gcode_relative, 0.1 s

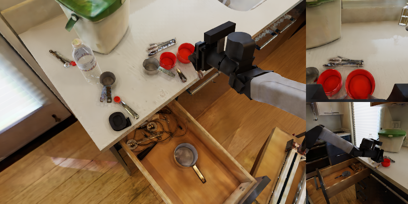R 625 -180 65, 93 -12 -34, -13 -99 -1, 38. Camera 370 238 615, 34 -30 -89, -64 -77 1

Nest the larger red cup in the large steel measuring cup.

G91 G1 X-0.3 Y0.1 Z0.5 A0.0 B0.0 C0.0 S38.3
